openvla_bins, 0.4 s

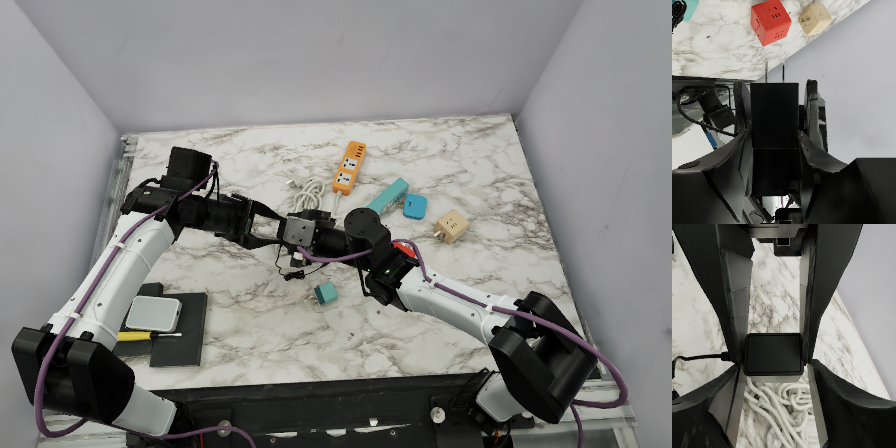R -93 9 766, -92 -25 31, 25 -97 -7, 52. L -109 9 740, 71 14 69, 25 -97 -6, 35. Camera 889, -1 -45 -89

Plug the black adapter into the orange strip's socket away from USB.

128 128 128 128 129 128 133 128 128 128 128 128 128 0
